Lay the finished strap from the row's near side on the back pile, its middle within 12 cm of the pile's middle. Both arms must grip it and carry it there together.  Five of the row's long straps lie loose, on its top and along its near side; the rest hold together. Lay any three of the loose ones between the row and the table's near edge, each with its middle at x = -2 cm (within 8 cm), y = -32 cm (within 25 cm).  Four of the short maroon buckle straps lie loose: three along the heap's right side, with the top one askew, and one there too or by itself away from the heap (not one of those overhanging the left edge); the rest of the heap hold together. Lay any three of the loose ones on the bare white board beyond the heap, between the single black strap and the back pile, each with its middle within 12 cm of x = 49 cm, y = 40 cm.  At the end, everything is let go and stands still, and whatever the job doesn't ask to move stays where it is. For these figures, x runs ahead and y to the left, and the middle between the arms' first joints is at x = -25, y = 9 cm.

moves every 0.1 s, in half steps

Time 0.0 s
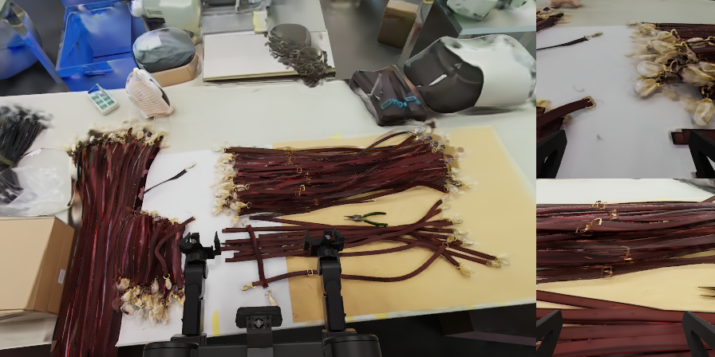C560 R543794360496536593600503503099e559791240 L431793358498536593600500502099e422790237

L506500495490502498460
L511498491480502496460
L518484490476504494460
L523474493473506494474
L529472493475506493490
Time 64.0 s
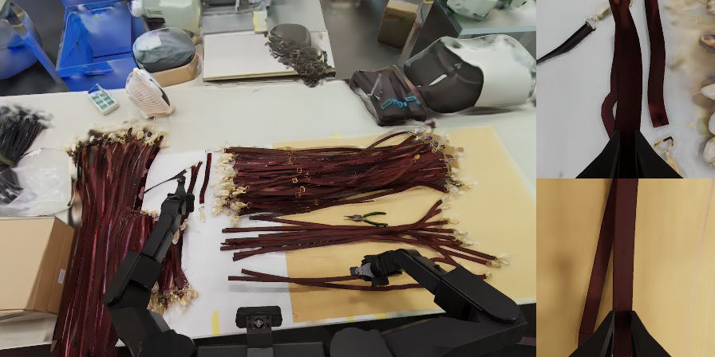C560 R577799315466594498487497599013e628702275 L413792397504578562599503490012e382748295

R505524463492496499490 L518514551
R503522468494496500490 L507514550497498497490
R505524466496496498490 L502526557
R507528459493496498490 L508526570493498498490
R504524465492498499490 L519522542494500500490
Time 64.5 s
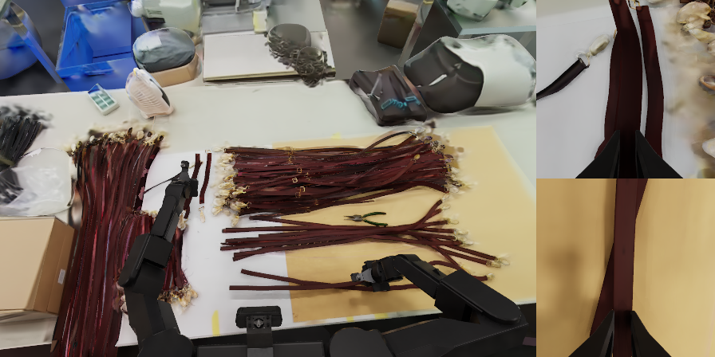C560 R578802311467594497485498599013e628703274 L415791412506578563599501490012e392744307

R503522473494498500490 L510540526494498500490
R503524476 L505558517493500501490
R503526473493498498490 L503564519491498502490
R503524473493498498490 L516542521
R503524479494498500490 L512536511
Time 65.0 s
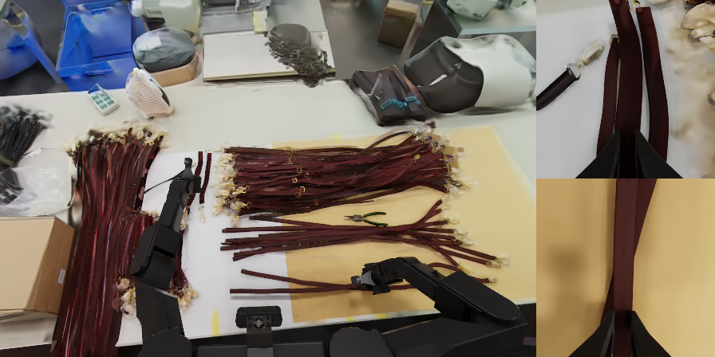C560 R578804310467594497484498599013e628703274 L416798418507578562600499490012e399742313

R500524479494498500490 L505538503
R501522480493500498490 L505540496
R504522480493500498490 L509536498
R503522482 L513528499
R503524482 L513526499
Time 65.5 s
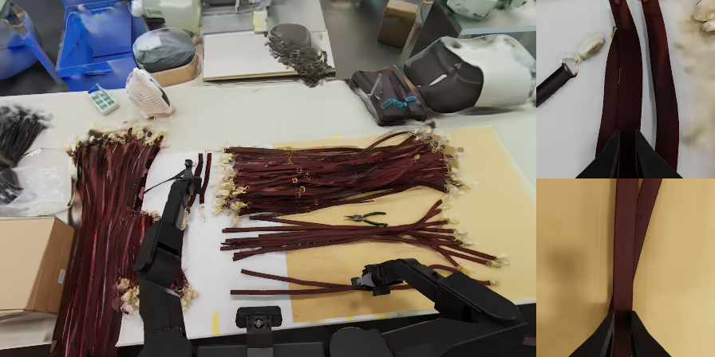C560 R578806309466594496484498599013e628704274 L415803419506578562600499491012e403741316

R501524483 L513528499
R501522483 L511524498
R500520484 L511518498
R498518486 L513516497
R498518486 L512516495
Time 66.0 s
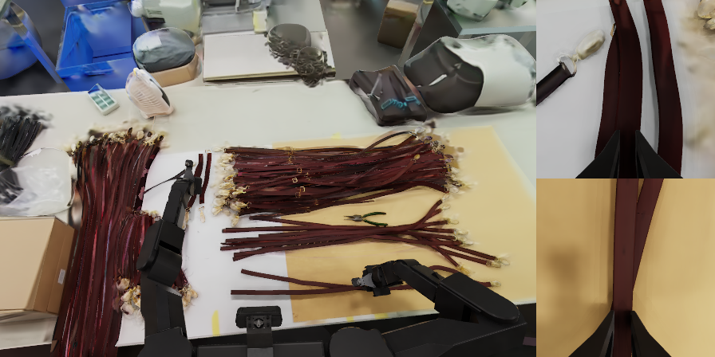C560 R579807308466594496484499599013e628704274 L415804420506578562600499492012e404741317

R498518486 L513516497
R498512489 L513514497
R499506496 L510514496
R500504497 L509510495
R500502497 L507508496
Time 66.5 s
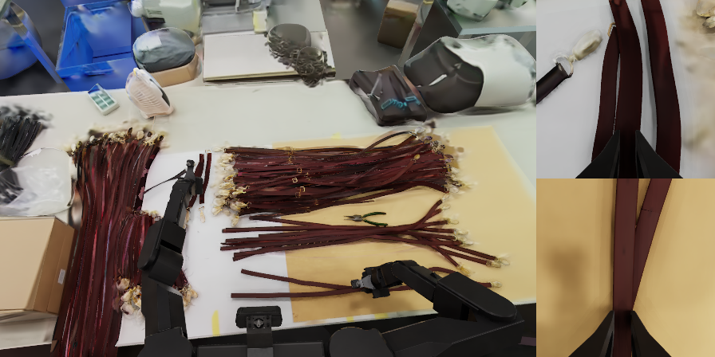C560 R578808307467594494484501599013e628705275 L416805420505579562600500491012e405741317

R499500498 L507506496
L507508496
L506506498
R499500498500500500517 L506506498499502498516
R499500498500500500517 L506506498499502498516
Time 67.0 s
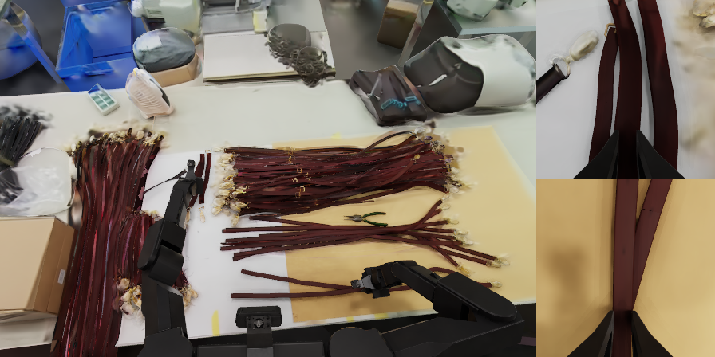C560 R578808307467594494484501599015e628705275 L417805420506578562600500490014e405741317

R499500498500500500515 L500506497499500498514
L489500499
L483498499
L484498500
L487498501
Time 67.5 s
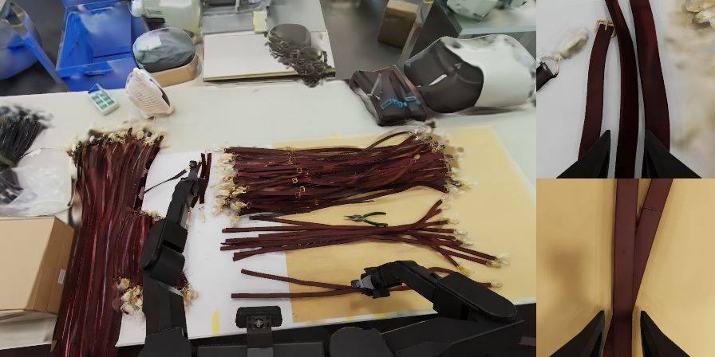C560 R578809307467594494484501599029e628705275 L419806420507579561599500489027e405741317

R500474500 L487470498
R500446500 L489442494
R515424524506504500500 L497414476503500500500
R541418552513510499500 L514402461
R555446566513514497500 L529418451506506495500
